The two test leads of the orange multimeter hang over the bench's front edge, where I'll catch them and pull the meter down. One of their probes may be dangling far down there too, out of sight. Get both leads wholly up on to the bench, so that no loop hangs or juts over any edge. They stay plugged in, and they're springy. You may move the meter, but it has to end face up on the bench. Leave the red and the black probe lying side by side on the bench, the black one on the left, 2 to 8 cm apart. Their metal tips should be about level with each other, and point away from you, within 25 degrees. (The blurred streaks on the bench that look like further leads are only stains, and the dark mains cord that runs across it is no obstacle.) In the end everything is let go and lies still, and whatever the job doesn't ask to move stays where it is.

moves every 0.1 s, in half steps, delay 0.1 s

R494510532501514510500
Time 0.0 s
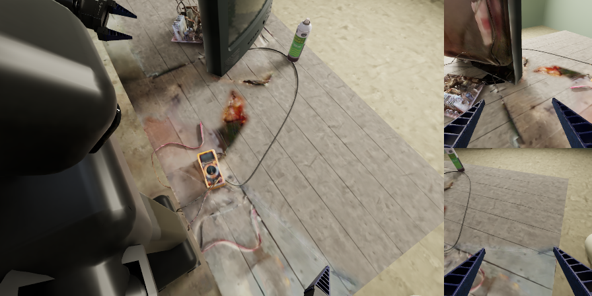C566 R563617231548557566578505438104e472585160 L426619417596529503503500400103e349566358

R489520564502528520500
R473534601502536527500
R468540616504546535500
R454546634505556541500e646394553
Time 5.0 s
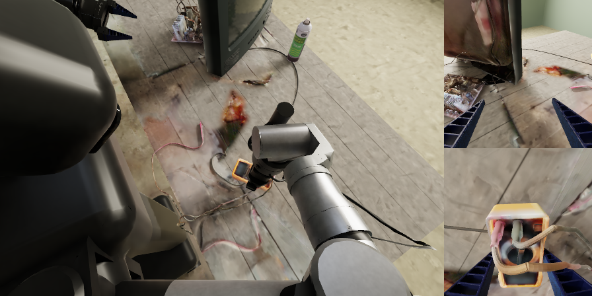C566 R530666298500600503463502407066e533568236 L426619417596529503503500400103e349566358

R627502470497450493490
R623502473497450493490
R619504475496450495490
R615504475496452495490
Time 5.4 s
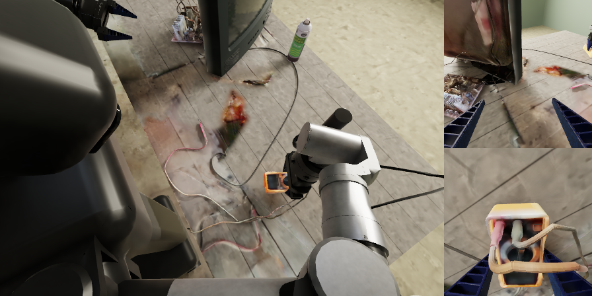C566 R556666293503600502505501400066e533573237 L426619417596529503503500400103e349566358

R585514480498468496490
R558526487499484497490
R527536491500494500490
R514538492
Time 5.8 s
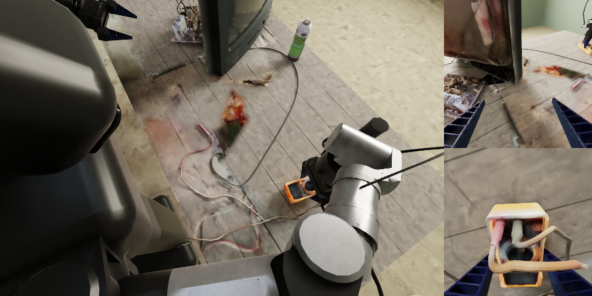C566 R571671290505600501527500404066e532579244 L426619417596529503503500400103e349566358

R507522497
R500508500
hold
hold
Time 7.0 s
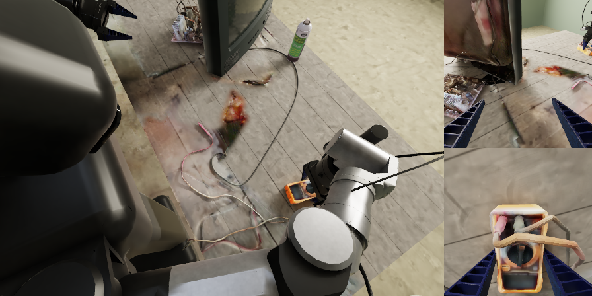C566 R573674289505600501526500404066e531582246 L426619417596529503503500400103e349566358

R500500500500498500523
R500500500500498500523
R501500498500500500519
hold
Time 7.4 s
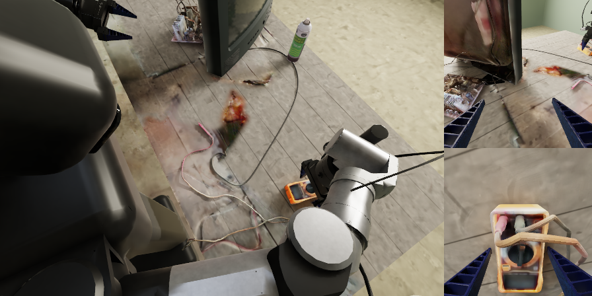C566 R573674289505600502527500404086e531582246 L426619417596529503503500400103e349566358

hold
hold
hold
R500468500
R500438500
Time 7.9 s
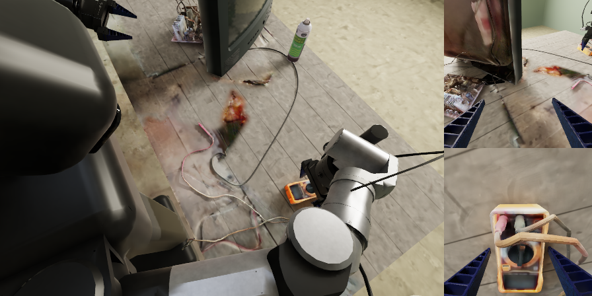C566 R572673289505600501527500404087e531581245 L426619417596529503503500400103e349566358

R483416494502502501500
R459412482500504504500
R426452468499506506490
R400496459499508509490
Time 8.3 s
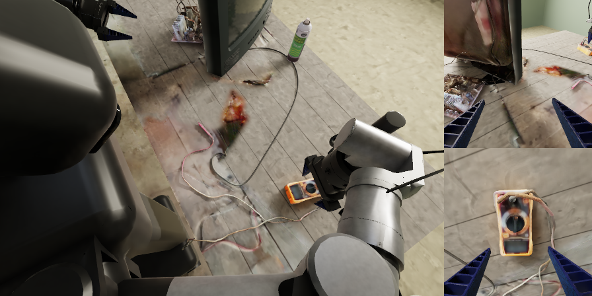C566 R567658286503600501523500403086e533571236 L426619417596529503503500400103e349566358

R388518449497508512487
R389520447497510512491
R390518450500510512488
R389520447500510512492e489478442
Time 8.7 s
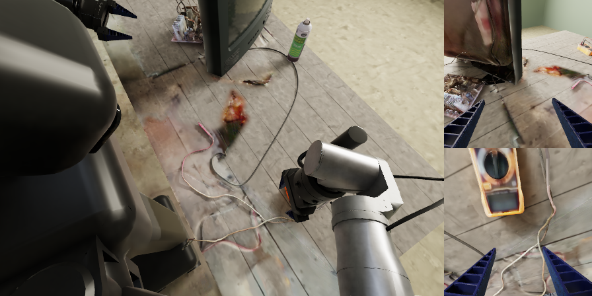C566 R545660277495600501514501401069e533567221 L426619417596529503503500400103e349566358

R389518447498510511488e487478449
R390516446498508511492
R391516449498508511488
R389518447497510512492
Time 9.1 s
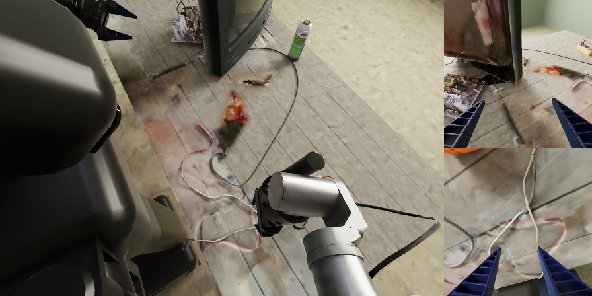C566 R523664266488599501505502400055e530564209 L426619417596529503503500400103e349566358

R388518449500512512488
R389518447500512512492
R392516447497510512489
R397516450497510512492
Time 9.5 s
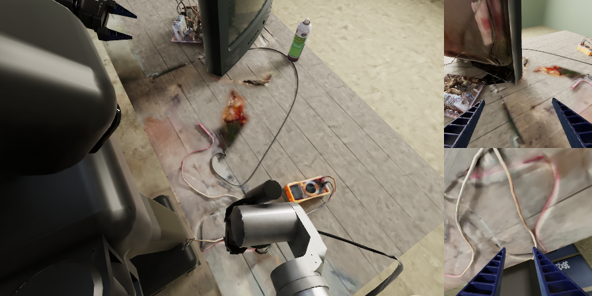C566 R501667256481598502496501400041e527564201 L426619417596529503503500400103e349566358

R422512463499506509493
R446506473499504506500
R474502489
R490500496
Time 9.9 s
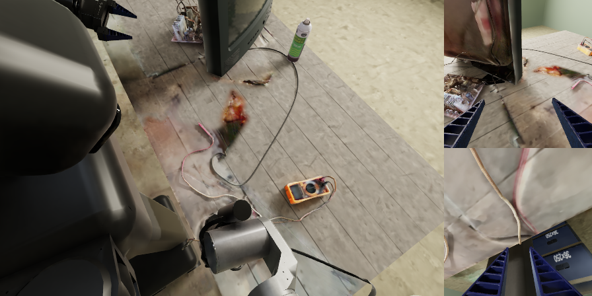C566 R487670250476597502491500400033e526565197 L426619417596529503503500400103e349566358

hold
hold
R500506500
R500510500
R500512500
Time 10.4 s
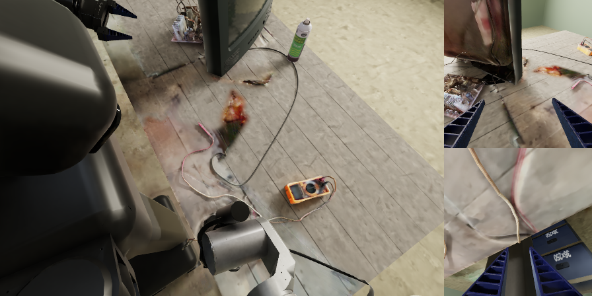C566 R486670250476597502491500400033e526566197 L426619417596529503503500400103e349566358

R500510500
R500510500
R500510500502500501500
R500510500
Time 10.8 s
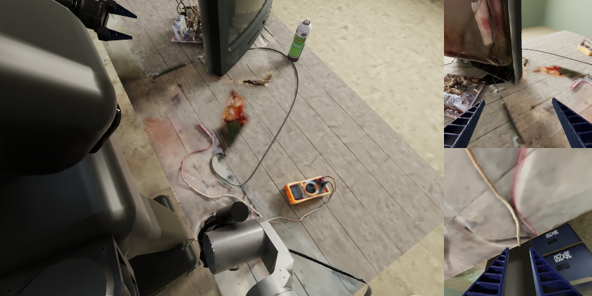C566 R486672250475597502491500400033e526567198 L426619417596529503503500400103e349566358

R501510498
R501510498500500500495
R500512500500498500495
R500512500
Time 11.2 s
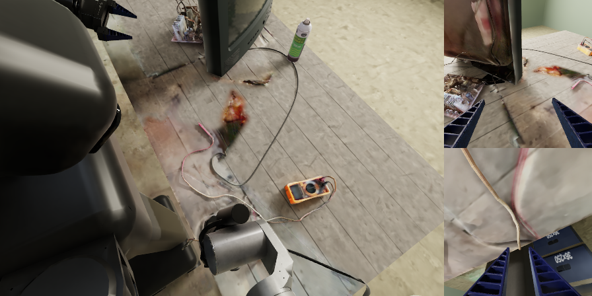C566 R487674250475597503492501400030e527568198 L426619417596529503503500400103e349566358

R500510500
R501510498
R501512498
R500512500
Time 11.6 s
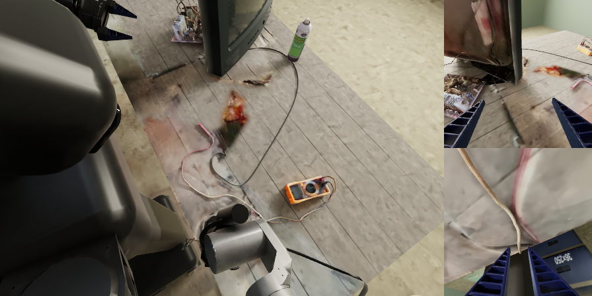C566 R487676250475597503492501400029e527569199 L426619417596529503503500400103e349566358

R500510500
R500510500
R498510499
R498510499
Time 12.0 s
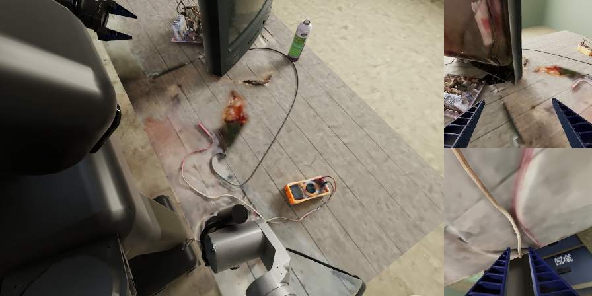C566 R487678250475597503492501400029e527570199 L426619417596529503503500400103e349566358

R500500500
hold
R500498500
hold
R502498501500500500472
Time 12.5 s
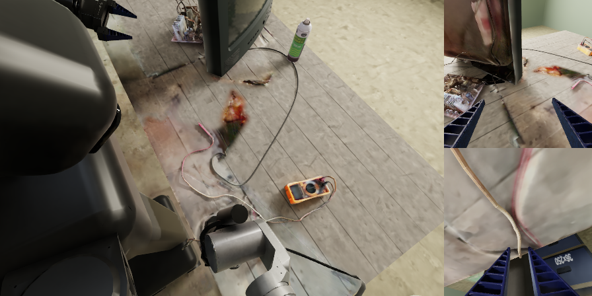C566 R486678250475597502492500400029e528571199 L426619417596529503503500400103e349566358

R501496498500500500472
R503496499500500500486
hold
hold
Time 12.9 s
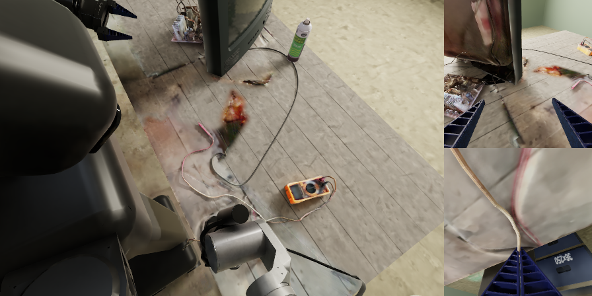C566 R486677250475597502492500400004e527570199 L426619417596529503503500400103e349566358

hold
hold
R514470500499504494497
R526442500498508492497
R556450504499510490497
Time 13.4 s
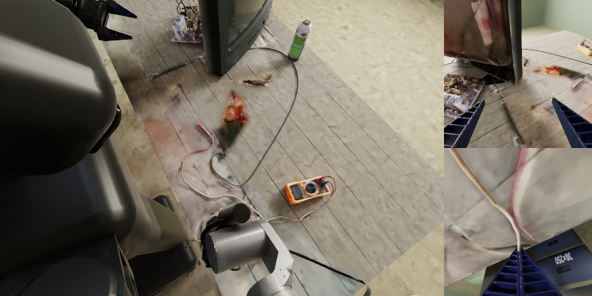C566 R488673250477597502490499401004e526568198 L426619417596529503503500400103e349566358

R582472504499512490497
R598490502497512489497
R599498503497512489497
R599502503496512491497
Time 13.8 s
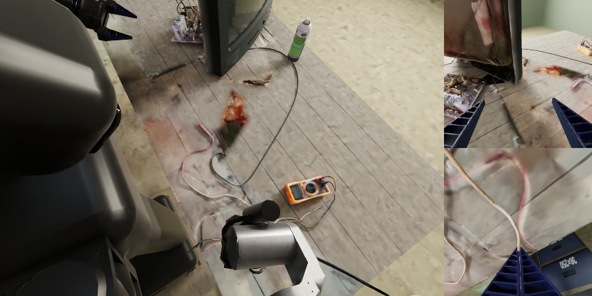C566 R504668250483599502482499402003e524562194 L426619417596529503503500400103e349566358

R600502501496512491497
R600502501499512490497
R598502502499512490497
R598502502496512491497
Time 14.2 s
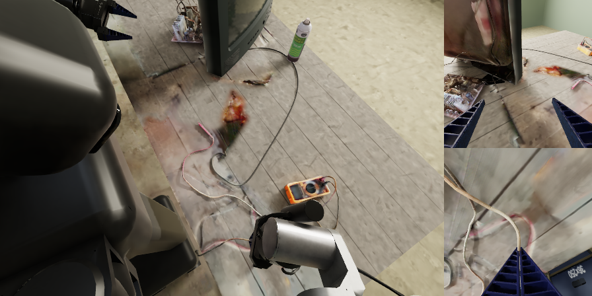C566 R525668250490599501474499403003e524562196 L426619417596529503503500400103e349566358

R599500503496512491497
R600500501497512489497
R607500505498512487497
R636492516503512480497
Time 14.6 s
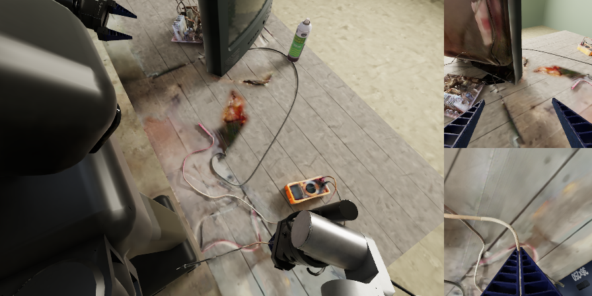C566 R537670247490599496468492406005e527564200 L426619417596529503503500400103e349566358

R659486524507514474495
R500500500500500500500
R500500500500500500500
R542492508503500492500
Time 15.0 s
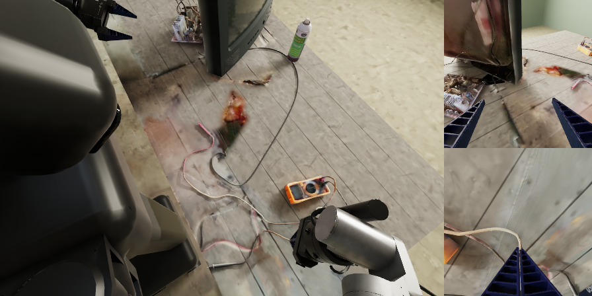C566 R552670249498600497463497407003e528565203 L426619417596529503503500400103e349566358

R549486512504506490497
hold
hold
hold
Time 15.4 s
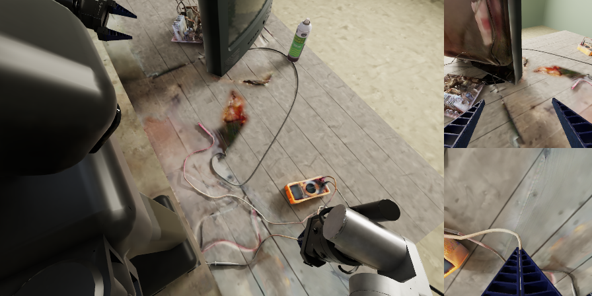C566 R558668250501600499462499408003e529565204 L426619417596529503503500400103e349566358

hold
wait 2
R526506485
R553508472499500497498
R570510456
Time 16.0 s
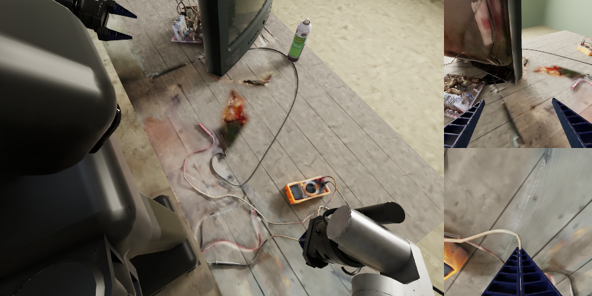C566 R561669249501600499463499407003e529566204 L426619417596529503503500400103e349566358

R570510452499502497497
R565512441498502496497
R556512436499502494498
R548512431
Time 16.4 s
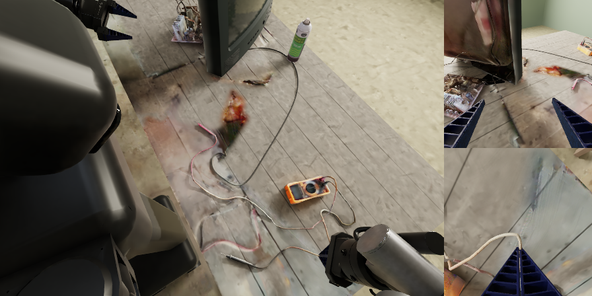C566 R574671238504600498463499407003e530569205 L426619417596529503503500400103e349566358

R544510429500502496498
R534516446
R522522464
R510514487
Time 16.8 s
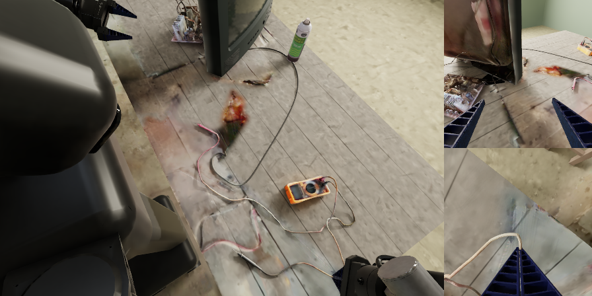C566 R582674225506600497462500407003e529572203 L426619417596529503503500400103e349566358

R505502496
hold
hold
hold
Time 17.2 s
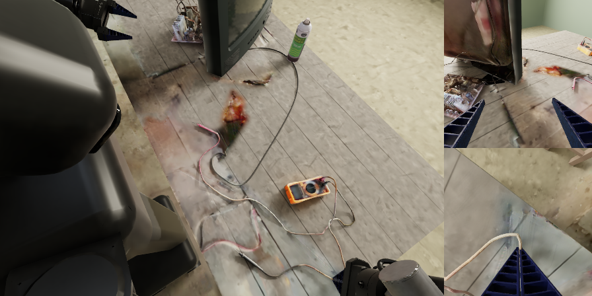C566 R582676224505600497462500408003e529574204 L426619417596529503503500400103e349566358

R502498501500500500528
R502500501500500500528
R501500503500500500519
hold
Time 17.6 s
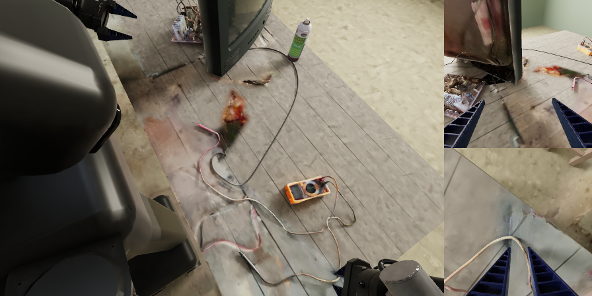C566 R583676224506600497462500408028e529574204 L426619417596529503503500400103e349566358

hold
hold
hold
R496466500
R492432502
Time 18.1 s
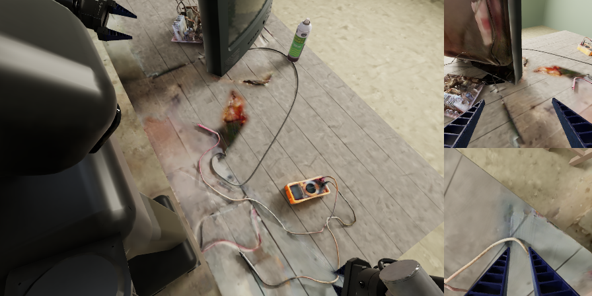C566 R582674225505600497462500408029e529573203 L426619417596529503503500400103e349566358

R479438503501472498500
R464462508501442498500
R451486510500428500500
R448498515502424501500
